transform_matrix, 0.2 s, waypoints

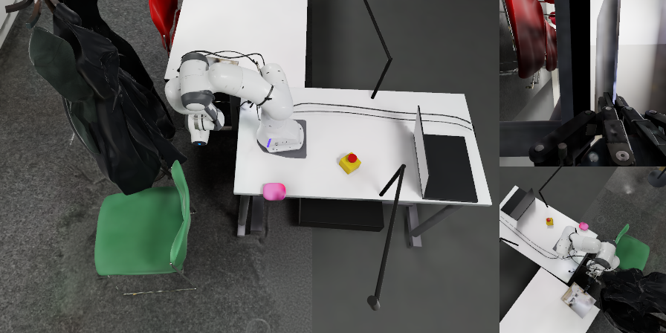R 360 -291 20, 3 -100 0, -2 0 100, 4. Camera 47 970 1611, 3 -45 -89, -100 -6 0
matrix: 0.999 -0.024 0.034 0.360 0.034 0.000 -0.999 -0.291 0.024 1.000 0.001 0.020; gripper: 0.004

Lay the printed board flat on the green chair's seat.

matrix: 0.988 -0.154 0.014 0.333 0.014 0.000 -1.000 -0.253 0.154 0.988 0.002 0.079; gripper: 0.000
